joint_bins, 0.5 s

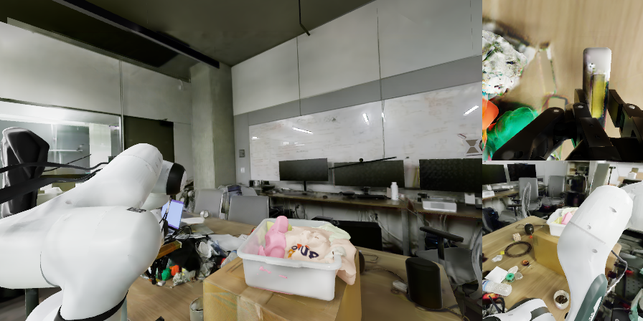R joints 36 59 16 -87 -25 143 -30, 437 529 54, 1 -2 -100, -100 -8 0, 25. Camera -99 -391 602, 81 58 1, 58 -81 -5

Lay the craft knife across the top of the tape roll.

110 105 127 88 125 146 120 0
